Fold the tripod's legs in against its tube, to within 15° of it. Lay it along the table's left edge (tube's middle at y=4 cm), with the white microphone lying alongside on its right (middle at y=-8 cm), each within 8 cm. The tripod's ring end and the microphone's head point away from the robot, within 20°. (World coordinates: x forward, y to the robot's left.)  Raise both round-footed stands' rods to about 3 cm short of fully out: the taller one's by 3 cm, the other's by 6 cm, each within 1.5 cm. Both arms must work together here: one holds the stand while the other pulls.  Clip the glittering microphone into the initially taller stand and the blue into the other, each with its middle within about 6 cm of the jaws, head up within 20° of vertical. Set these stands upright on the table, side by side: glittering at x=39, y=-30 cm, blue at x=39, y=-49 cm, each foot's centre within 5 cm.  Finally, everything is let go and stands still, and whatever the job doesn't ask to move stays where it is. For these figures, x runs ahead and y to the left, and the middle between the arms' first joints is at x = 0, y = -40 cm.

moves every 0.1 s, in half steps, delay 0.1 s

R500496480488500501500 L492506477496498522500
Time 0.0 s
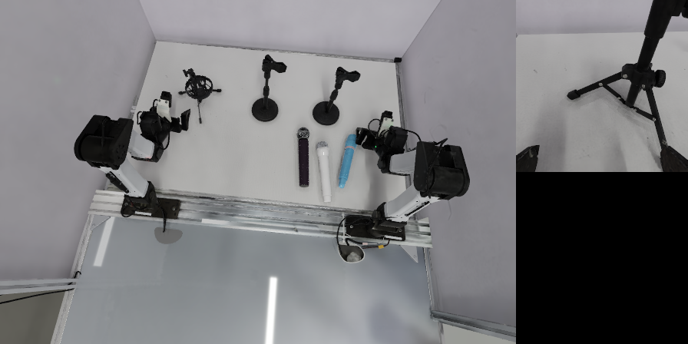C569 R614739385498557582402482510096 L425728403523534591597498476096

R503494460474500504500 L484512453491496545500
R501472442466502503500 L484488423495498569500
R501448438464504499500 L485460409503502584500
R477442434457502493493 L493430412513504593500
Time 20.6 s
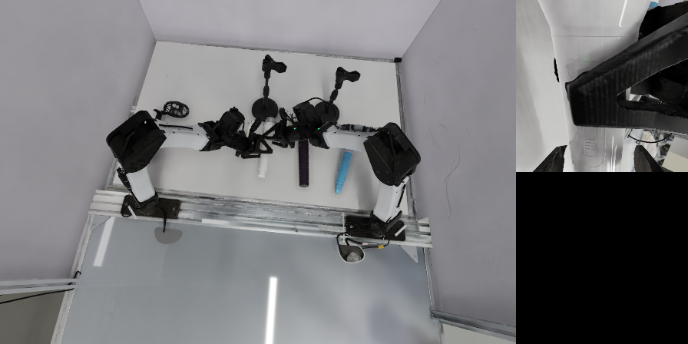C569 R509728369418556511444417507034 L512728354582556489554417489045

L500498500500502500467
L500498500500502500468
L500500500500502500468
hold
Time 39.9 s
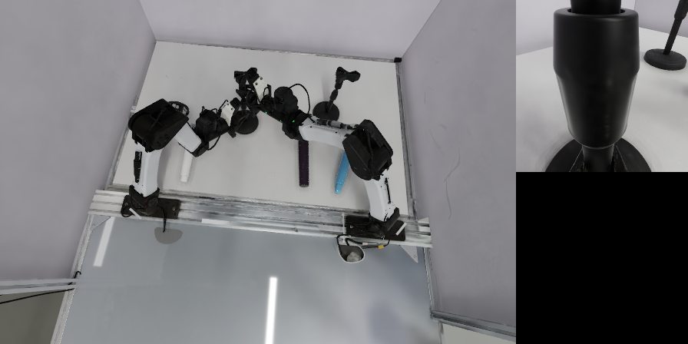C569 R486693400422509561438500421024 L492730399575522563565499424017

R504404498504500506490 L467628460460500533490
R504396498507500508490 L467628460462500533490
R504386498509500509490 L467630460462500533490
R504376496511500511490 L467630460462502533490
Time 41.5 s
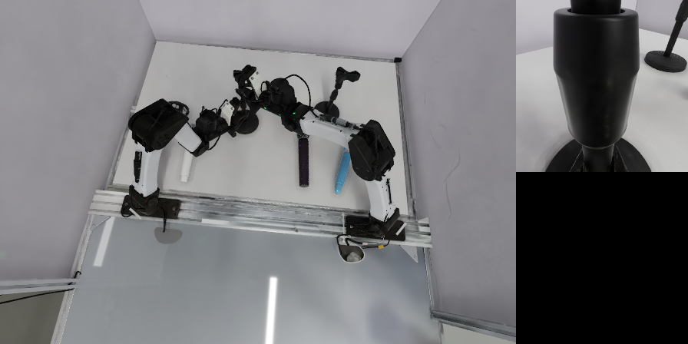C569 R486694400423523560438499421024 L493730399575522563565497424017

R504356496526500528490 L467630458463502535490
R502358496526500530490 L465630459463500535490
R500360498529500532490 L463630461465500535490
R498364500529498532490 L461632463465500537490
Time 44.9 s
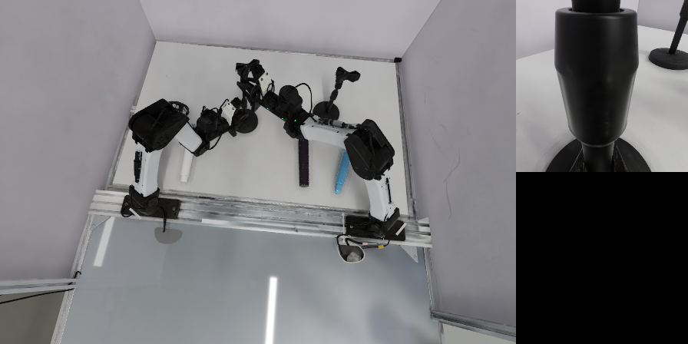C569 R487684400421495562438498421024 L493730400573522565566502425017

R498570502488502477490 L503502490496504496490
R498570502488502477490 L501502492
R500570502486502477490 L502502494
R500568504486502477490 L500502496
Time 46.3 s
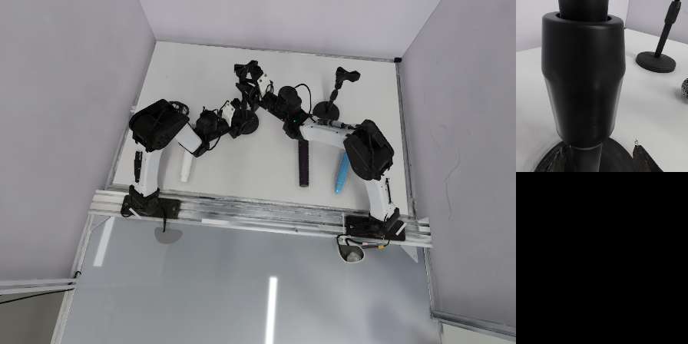C569 R486684399421495561439500421024 L494730398577521560562495422054

R500562502486502481490 L491504513507492510500
R500564502486502481490 L491504511507494508500
R502564504486502481490 L493504509505494508500
R502562504486502481490 L496504506502496506500
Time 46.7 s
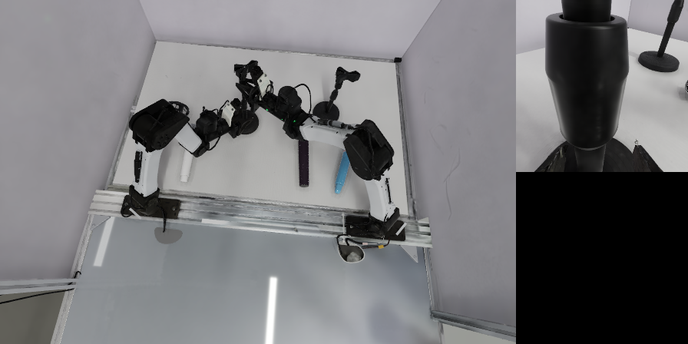C569 R486684399421495561439500421024 L494730398576521561563497422054

R502564504484502481532 L481492487
R500564502484502481532 L468482470498502502500
R500562502484502481529 L444474446494502502500
R502522502488502497500 L431454439494504502500
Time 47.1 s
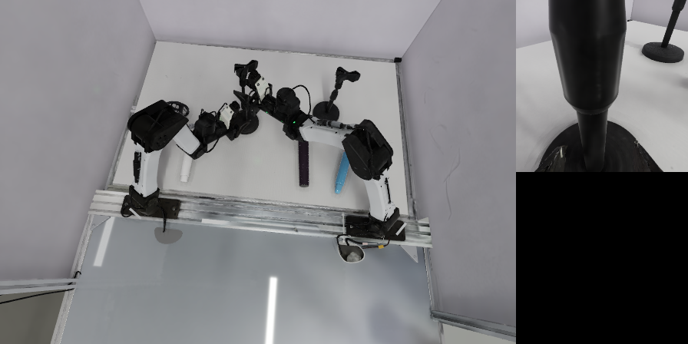C569 R486693399421505561439504420054 L490732395574526562564499423054

R523464488495502510500 L432432445494502500506
R542432475501502518500 L440422451490504501506
R575444454493508513500 L465398465492506499514
R598430446489514511500 L482384475490506497511
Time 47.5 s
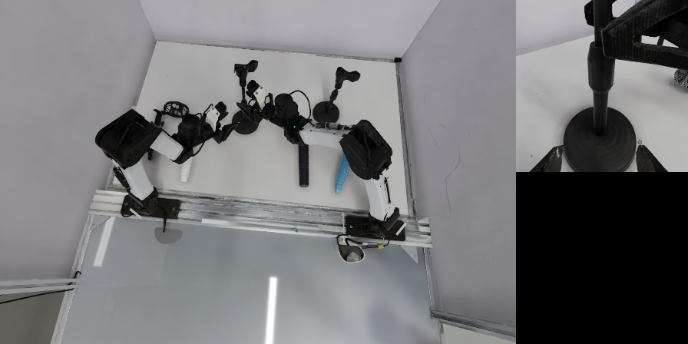C569 R489706396422518560440503420054 L479719388573525564566500425061

R610440449470530502500 L493372483492506497516
R613470457451542490500 L499360492494506494510
R607500460436548481505 L500356498497506492514
R607532452428550476505 L500362500499506490509
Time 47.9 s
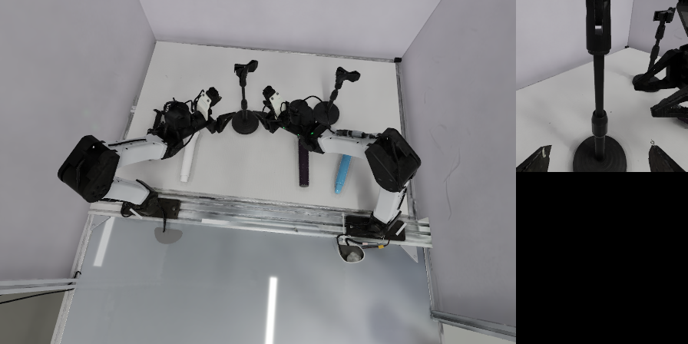C569 R505704388430533564431496427055 L478694387574518564565501424080

R606550446426552472505 L504386504497506492509
R604548440426552472500 L513402507497506492500
R598530438430550473500 L517424509497506492500
R588504443434550477500 L521436510499506492500
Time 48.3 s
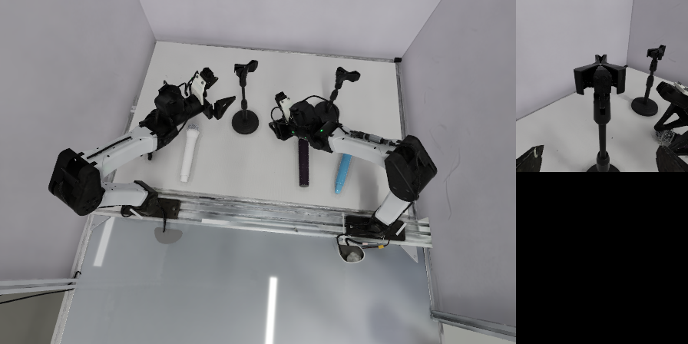C569 R521717379455568558416489447061 L478675389575512565565502424090

R582488447438550479500 L516462505498506494500
R584488449440552479500 L514480503494506494500
R582500451438552475506 L510492499494504496500
R587518453436552471506 L510492497494504496500
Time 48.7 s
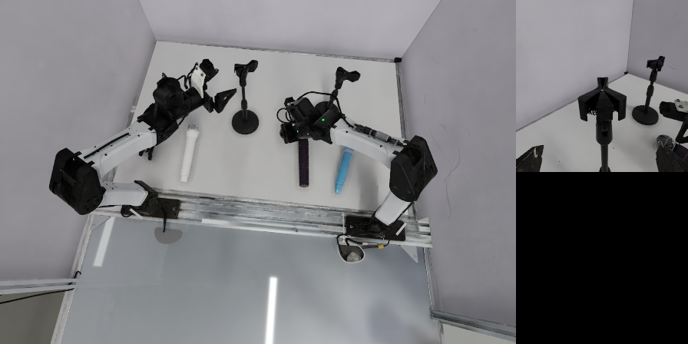C569 R532719371476588540406489467062 L479670390575510565565503424090

R579530460438550473505 L510488497496504494500
R571530462442546476500 L508486499496504494500
R554518470455538483500 L506486500498504494500
R537506481465532489500 L506492498498504496500
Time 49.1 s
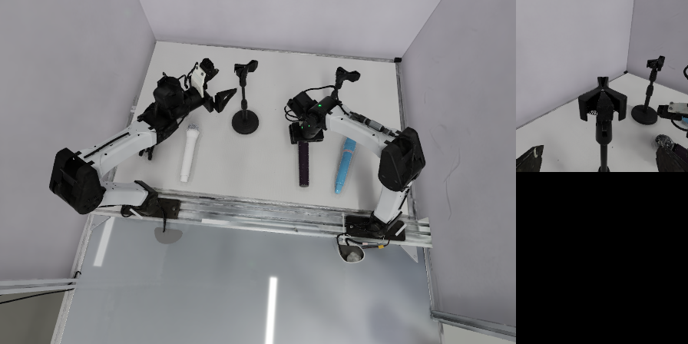C569 R544726366497599515401499489067 L480669390576511565565501424090

R519498492477526494500 L506498496
R508494503486522497500 L504500498
R501490508492518501500
R498484506496514504500
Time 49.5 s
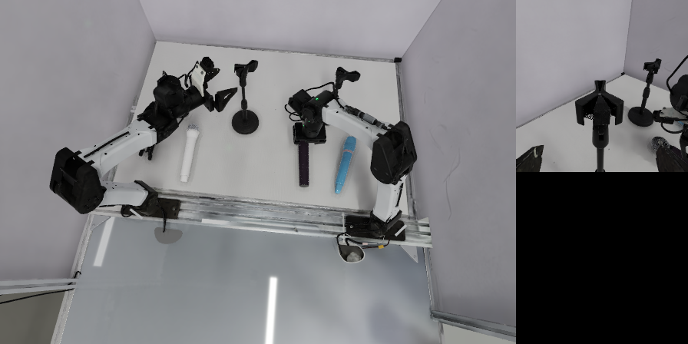C569 R548729365504600503400504497067 L480669390577510563564500423090

R496482506500512506500
R494480506500512506500
R492480507502512506500
R494480506502512506500
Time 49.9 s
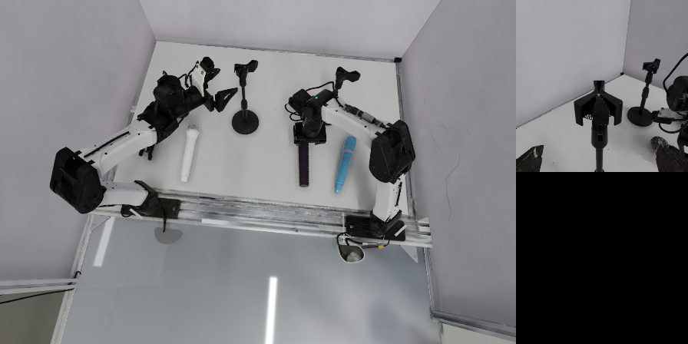C569 R548729365505600501400505498067 L481669390577510563563499423090

R495480508502510504500
R494482506502506504500
R496486504
R500496500
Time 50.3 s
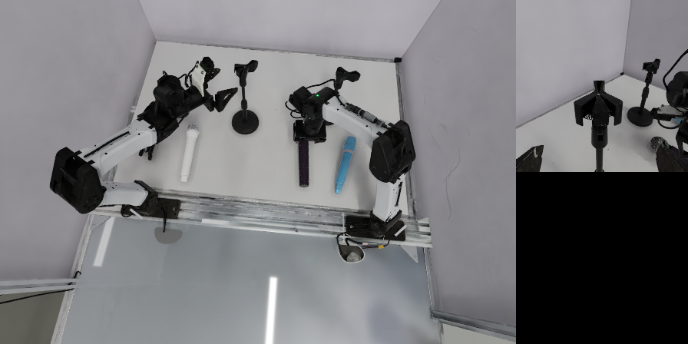C569 R548727366503600502400503502067 L481669390577510563563499423090

hold
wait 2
R494516506504500502500 L513498513
R489534513506500506500 L528498528504498498500
R491554513506500506500 L543502541502498498495
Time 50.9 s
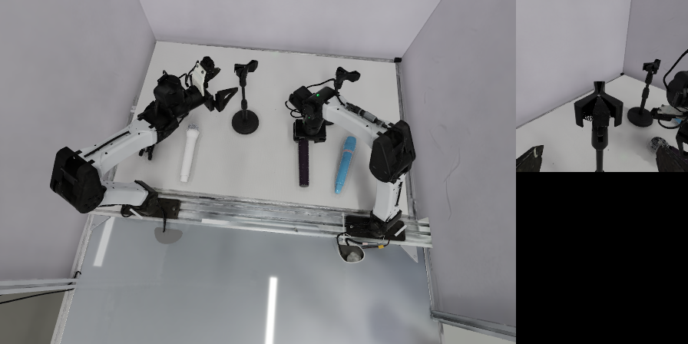C569 R547727366502600502400502503067 L481668391577510563563499423090

R495574508 L554506544502498498495
R498578504502500502500 L553498540504498498492
R498578504500500500500 L549488538506498496495
R500570500498500498500 L539484531508498495494
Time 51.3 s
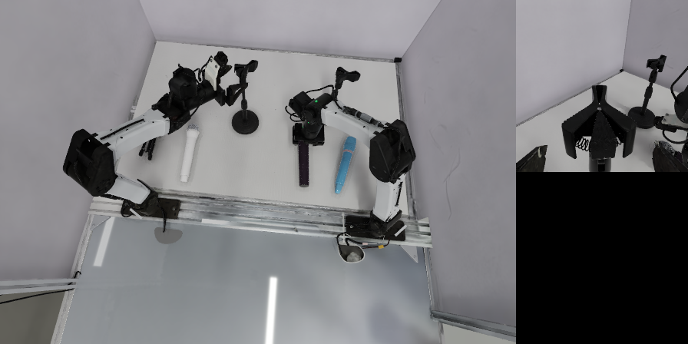C569 R547734366501600503400501503067 L489672397578514562562499422083

R506564494496500496500 L530486524506498496500
R507550491496500496500 L517486513506498496500
R506538494 L508486505506498496500
R502530498 L504484502506496496500
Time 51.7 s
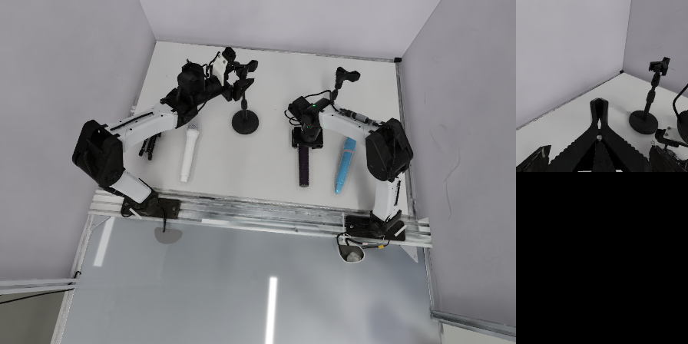C569 R548739366502600503400501503067 L494673401578514561562499422079

R504530496 L502484502506496496500
R504530496 L502484502506496496500
R506530496 L502484502506498496500
R506526494 L502486502506498496500
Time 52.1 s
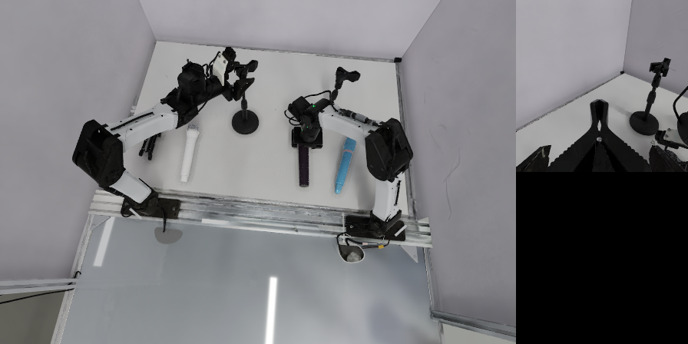C569 R547740366501600503400501503067 L494672401578513562562499422079

R504518496 L502490502
R502506498 L500494500
R498498502
hold
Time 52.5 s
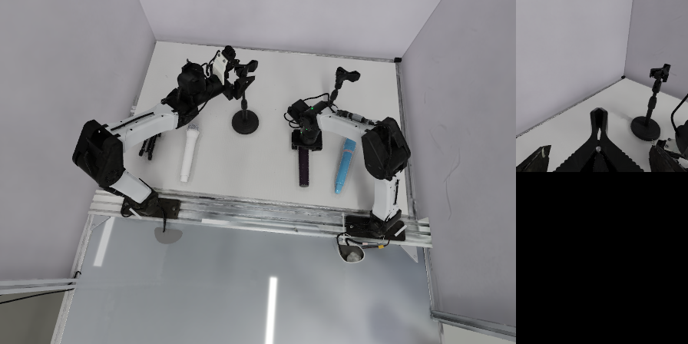C569 R548743365503600501400503503067 L494670401577510563563500422079

L500506500
L500506500
L500506500
L500506500
L500506500
L500506500
L500506500
L500504500
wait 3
R500498502500500500460 L500502498498500500469
R498498502500500500460 L500502498498500500470
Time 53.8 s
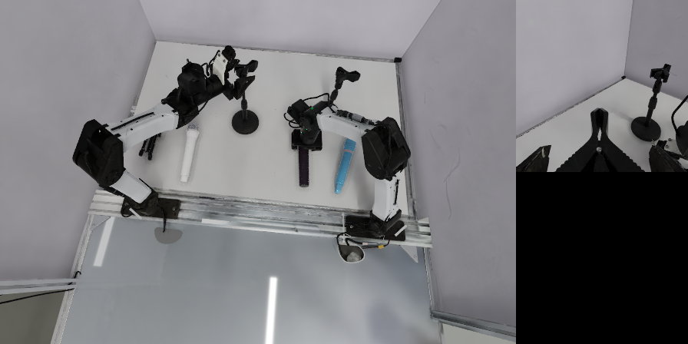C569 R548743365502600502400502503060 L494670401577510563563500422073

R498498502500500500460 L500502498498500500481
R498498502500498500460 L498504500
R500498502500500500460 L498504500
R500498502500500500460 L498504500
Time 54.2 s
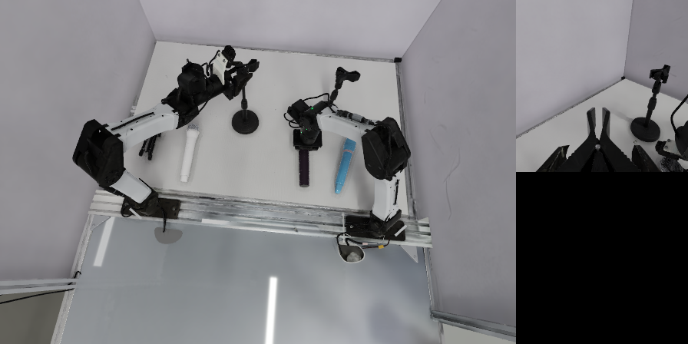C569 R548743365502600502400502503042 L494670401577510563563500422053

L498504500498500502504
L500504500
L500504500
L498504500
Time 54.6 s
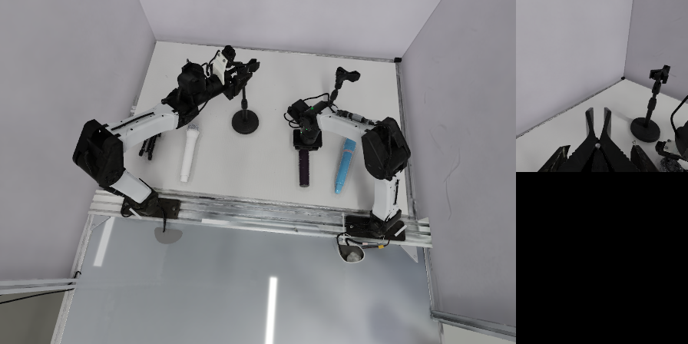C569 R548743365502600501400502503042 L494670401577509563563499422051

L498504500
L500504500
L496504498500500502490
L494504496
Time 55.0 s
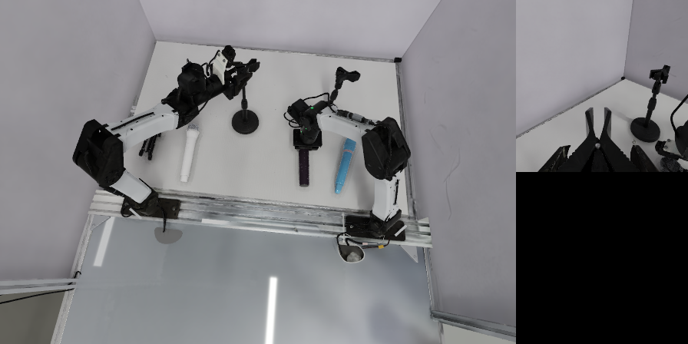C569 R548743365502600502400502503042 L494670401577510563563499422050

L491506493500500502484
L489506491498500502488
L487508489498500502483
L485508489500500502489
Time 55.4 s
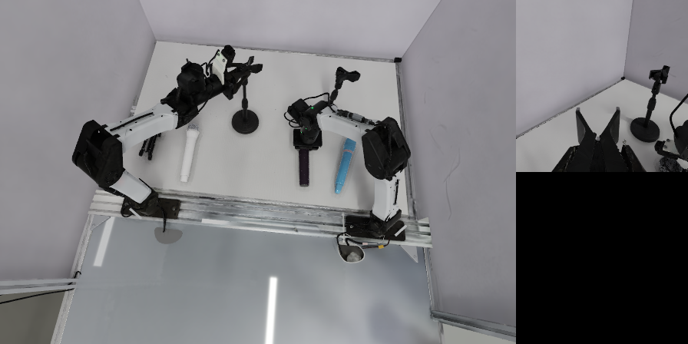C569 R548743365502600502400502503042 L494670401577510563563499422035

L489508489500500502468
L491508491500500500472
L493508492500500500474
L493508492500500500474
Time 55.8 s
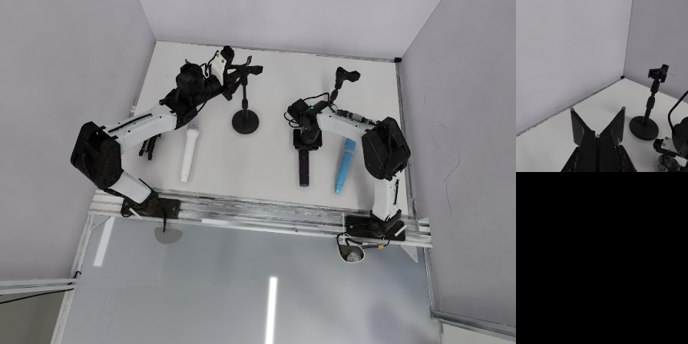C569 R548743365502600502400502503042 L494670400577510563563499422027

L493508492500500500474
L493508492
L496506494
L498506498
L500506500
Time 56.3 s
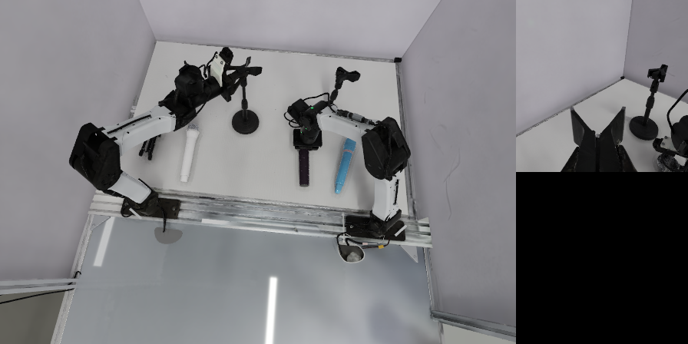C569 R548743365502600502400502503042 L493670399577509563563499422027

L500506500
L500506500
L500506500
L500506500
L500506500
L500506500
L500506500
L500506500
L500506500
L500506500
L500506500
L500506500
L500506500
L500506500
L500504500
L502504500
L502504500
L502504500
L502504500
L502504500
L502504500
R507476489496498496490 L502504500
R514452479491498493490 L502504500
R508414493500496496490 L502504500
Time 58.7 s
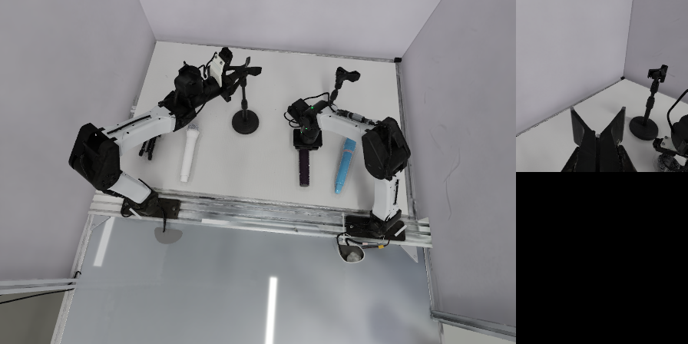C569 R548742365503600501400503503042 L493670399577509563563499423027

R497388508510494501490 L502504500
R474362550541484515490
R457340586568476525490
R446324605587470531490
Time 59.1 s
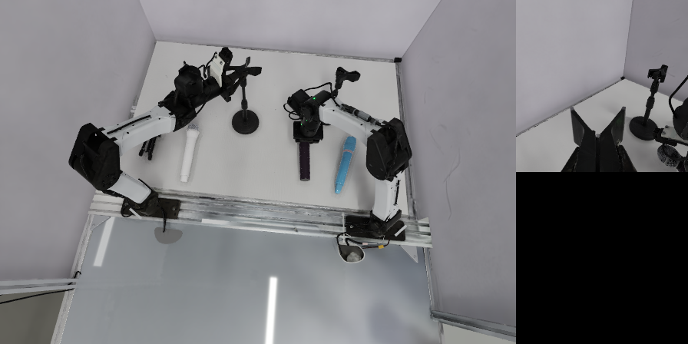C569 R547731369502600506400501501042 L493670399577509563563499423027

R435316617595468537490
R429314620597466539490
R429312616599466538490
R430310612599466538490
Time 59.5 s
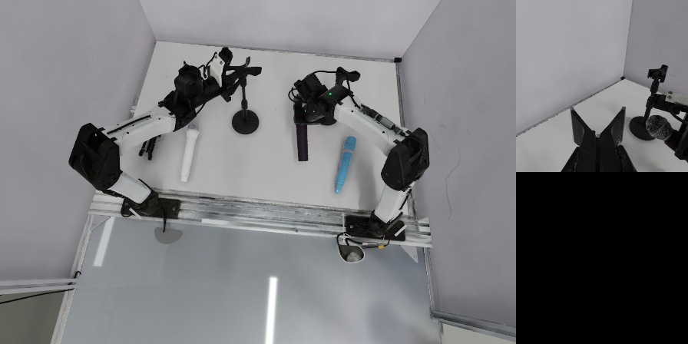C569 R539710383483590540402488486042 L493670399577509563563499423027

R434304605601468538490
R441304599601470538490
R445304595601470538490
R443306587599470538490
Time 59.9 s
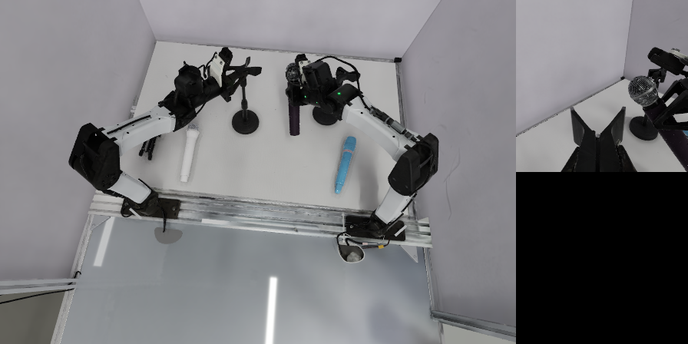C569 R530689398464564567407483466042 L493670399577509563563499423027

R438304579599470540490
R423330564589474535490
R408362555579476532490
R401396540562480525490
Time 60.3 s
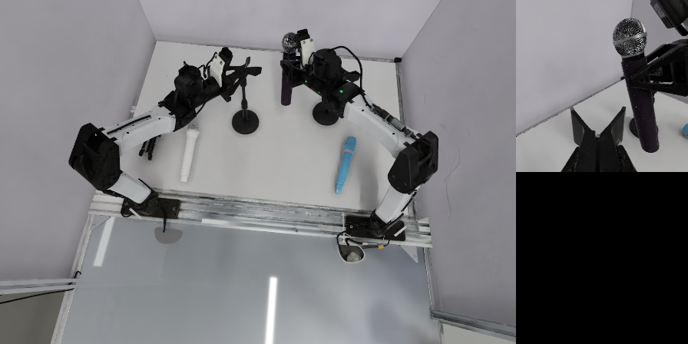C569 R524670411450531581414486452042 L493670399577509563563499423027

R404408526554482522490
R418412502544484519490
R431412491537484517490
R457416489531488516490
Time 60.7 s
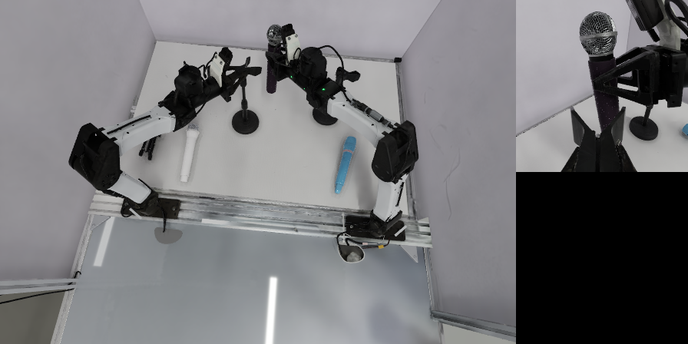C569 R512669418444517581417490445042 L493670399577509563563499423027

R473422490527492514490
R481432489523494512490
R483438487521494512490
R483440487521494512490
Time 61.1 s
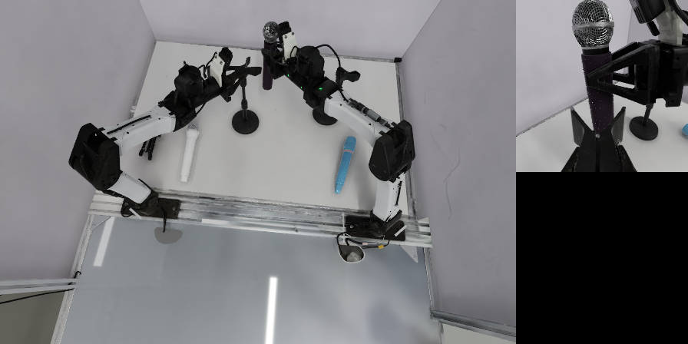C569 R510666418442514581418490443042 L493670399577509563563499423027

R483442487521494512490
R485444489519494511490
R487452491517494509490
R494462494513496507490
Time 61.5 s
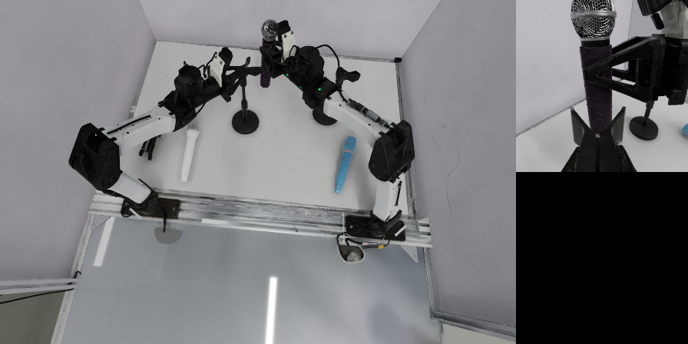C569 R508663417441509580419491441042 L493670399577509563563499423027

R500476498508498505490
R502490500
hold
hold
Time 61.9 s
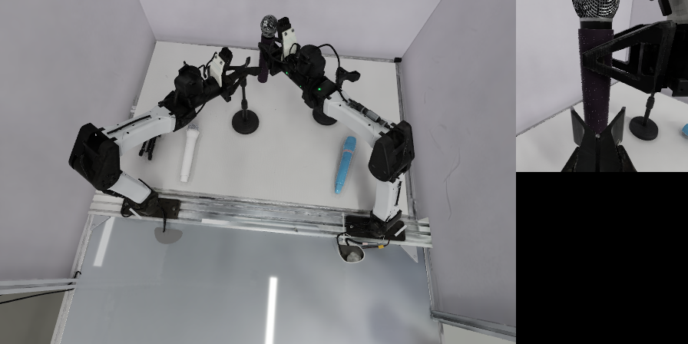C569 R507658417439502579421492440042 L493670399577509563563499423027

R504504500
R504504500
R504504500
R502506500
R502506500
R502504500
R502504500
R502504500
R502506500
R502504500
R502504500
R502504500
hold
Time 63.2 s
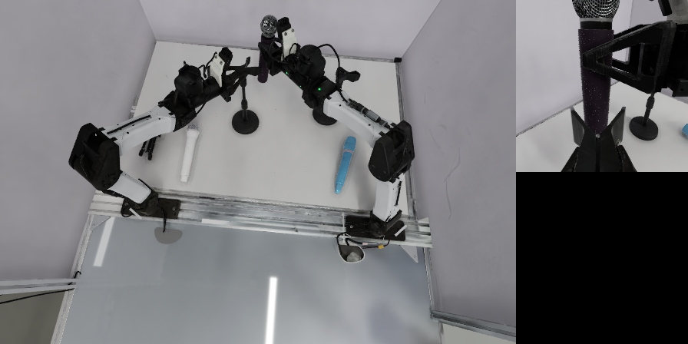C569 R507659416439503579421492440042 L493670399577509563563499423027

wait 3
R495498492498504504490
R491498485496506506490
R482498479496506506490
R476498474496504504490
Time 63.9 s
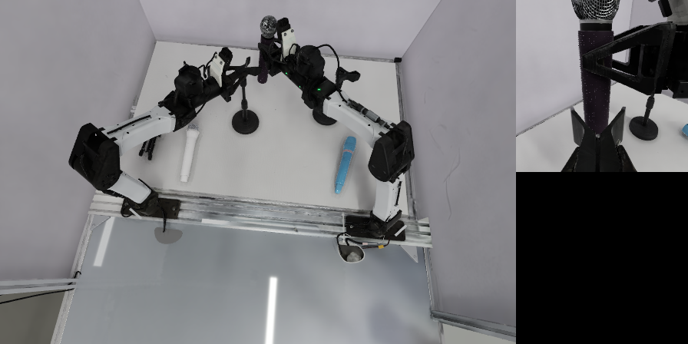C569 R506659416440503580420491440042 L493670399577509563563499423027

R476494474
R480492477
R482490479
R482488479
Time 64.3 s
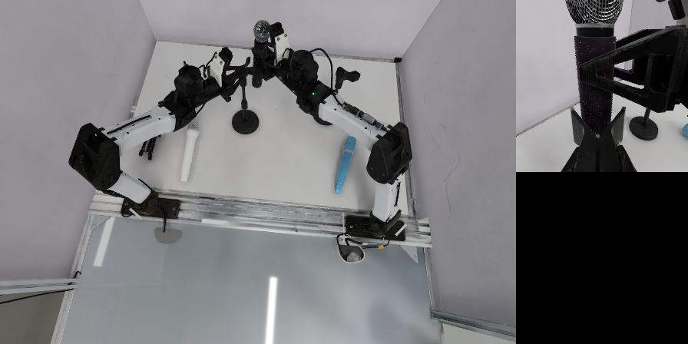C569 R502660412439504579421491440042 L493670399577509563563499423027

R480484479
R480480479500502504490
R487478485
R495476492502502506490
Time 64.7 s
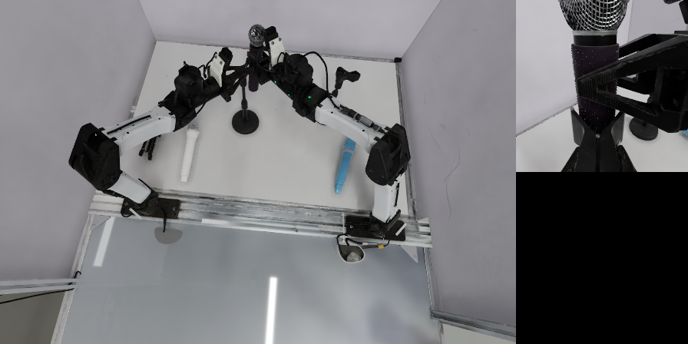C569 R498660409439505579421491440042 L493670399577509563563499423027

R500474498502504506490
R502474500502504506490
R502474500502504506490
R502474500502502506490
R500474498502502506490
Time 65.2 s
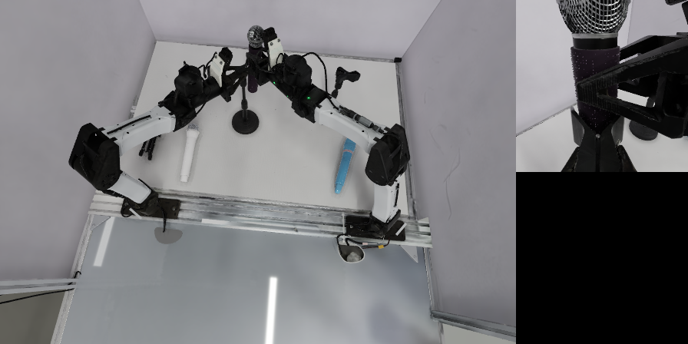C569 R498660409439506579420491440042 L493670399577509563563499423027

R500476498502502506490
R500484498
R500494498
hold
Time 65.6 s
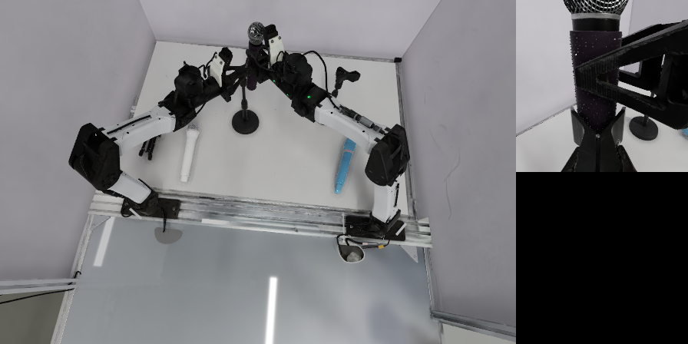C569 R498658409440504580420490441042 L493670399577509563563499423027

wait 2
L500500502500500502540
L500500500500500502540
L500500500502500500540
L500466500511500493518
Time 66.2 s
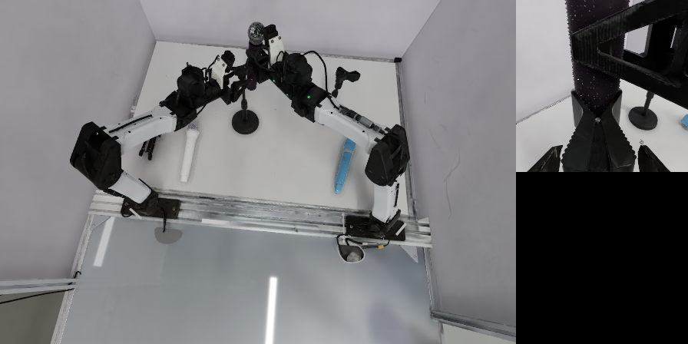C569 R498658409440504580420489441042 L493676399577518562563497423064

L498440498519500486514
L498438500519500486507
L498440498517500487500
L498446498515500487500
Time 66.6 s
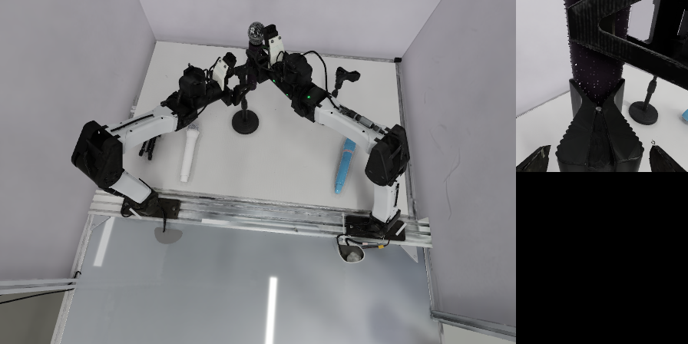C569 R498658409440504580420489441042 L493677399577518562563498422080

L498454498513500489500
L500468500510500493500
L500488500
hold
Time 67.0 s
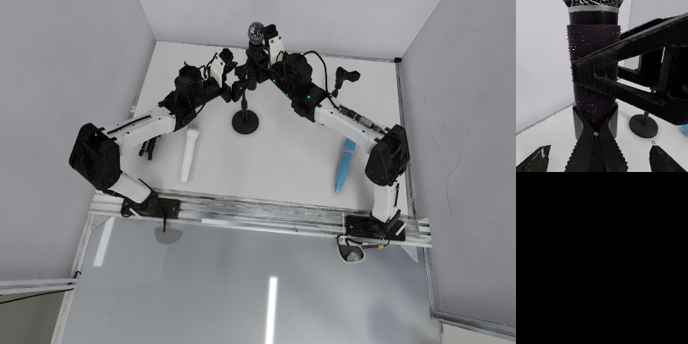C569 R498658409440504580420489441042 L493670399577510562563500422080

L500504502
L500504502
L500504502
R500498498502498500532 L483508483496500502500
R500498498502498500532 L463510467494502504500
R500498498502498500530 L432504447496498502500
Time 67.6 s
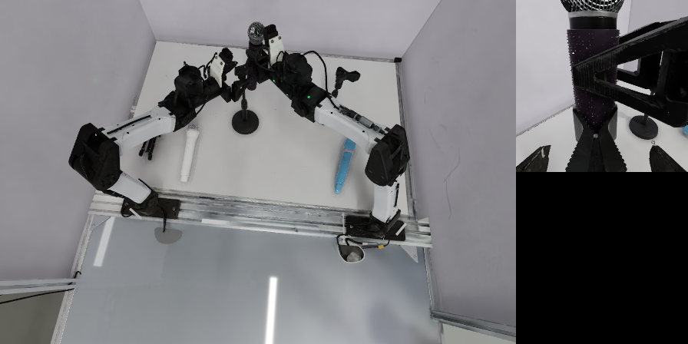C569 R498657409440503580420489441056 L492670398578509562563500422080

R500508500 L407500441496494502500
R515512483498500496500 L426526432498486502492
R529514466498500496500 L460556423498482502492
R553508440498504498500 L512598417492484503486
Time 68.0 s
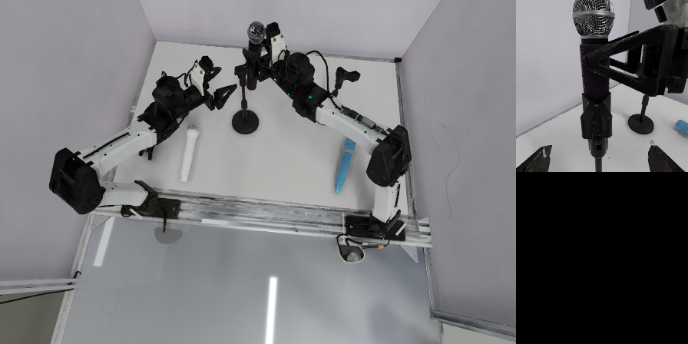C569 R499655407440501580420489441072 L480666387576505564565501424075

R568490424502506502500 L544610418492484501491
R589498429506516504500 L580602448494488498491
R604516444506530502500 L600590476496488496500
R620560471504544498500 L615584509494488498500
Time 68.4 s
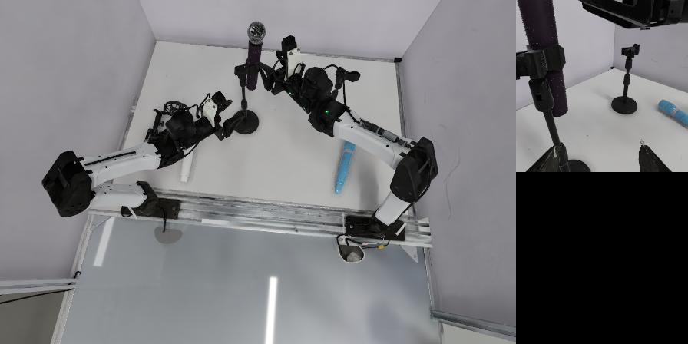C569 R511653395442499581419489442072 L490682371578509562563502422062

R630596492501556492500 L616578523494490500500
R634618500499560490494 L600538528498490494500
R639620501497562490494 L590508527501492488500
R642610499499562492493 L566506519501492490500
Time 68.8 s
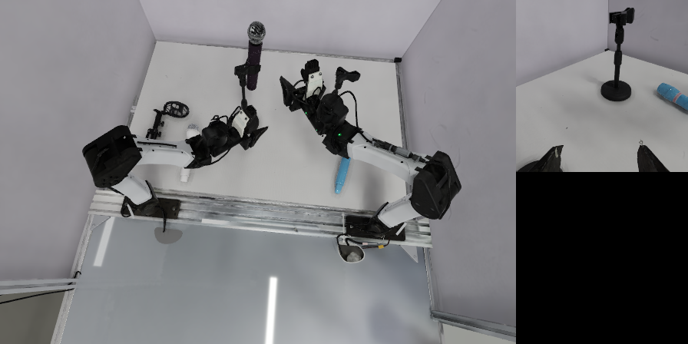C569 R529665389460500592409491460069 L508699372577518562562503422061

R646598497504562494500 L551514512498494494500
R646596499503558492495 L529510510498494496500
R642602499501554492500 L515504509498494496500
R625598514499542490500 L507500508498494496500
